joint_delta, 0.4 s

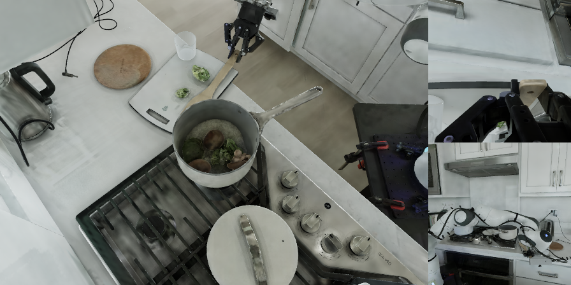R joints -22 46 -26 -73 59 97 -119, 653 -323 24, 34 57 -75, -85 53 2, 24. Camera 716 376 774, 0 -46 -89, -100 -1 0

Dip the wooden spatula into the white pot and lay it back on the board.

R479519515520518493484476
